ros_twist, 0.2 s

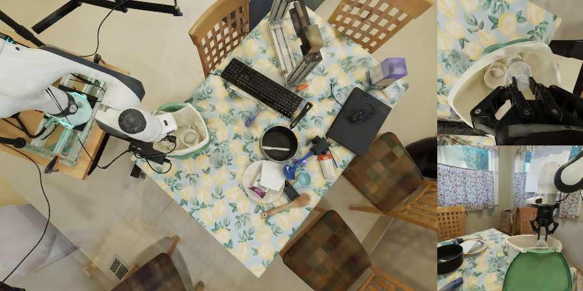R 485 21 223, -3 6 -100, -100 2 3, 28. Camera 760 -58 1086, -5 14 -99, 94 33 0

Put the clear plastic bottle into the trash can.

twist: {linear: {x: -0.003, y: -0.001, z: -0.032}, angular: {x: 0.00, y: 0.01, z: 0.00}}
gripper: {position: 0.000}
